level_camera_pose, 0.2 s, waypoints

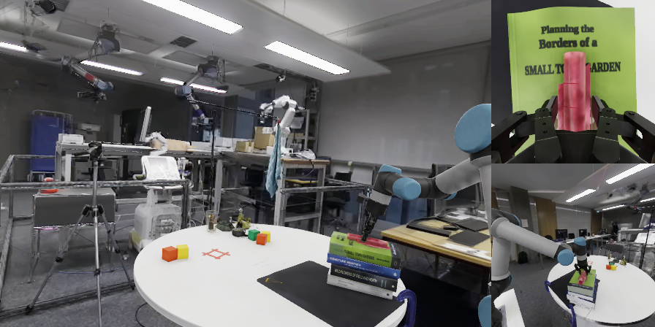R 514 332 1145, -22 97 10, 42 0 91, 42. Camera 530, 0 6 100, 100 -7 0
R629583536478597510542500591042

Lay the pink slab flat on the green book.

R629583536478597510542500591065
